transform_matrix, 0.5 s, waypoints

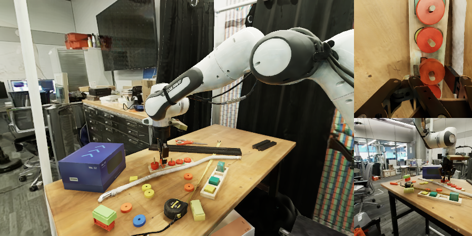R 699 27 46, -1 1 -100, -90 44 2, 35. Camera 115 474 432, 71 -66 -25, -68 -73 -3
matrix: -0.443 -0.896 -0.015 0.699 -0.896 0.443 0.006 0.027 0.002 0.016 -1.000 0.046; gripper: 0.035

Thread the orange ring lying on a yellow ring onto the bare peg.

matrix: -0.444 -0.896 0.002 0.705 -0.896 0.444 0.006 0.028 -0.007 0.001 -1.000 0.025; gripper: 0.000
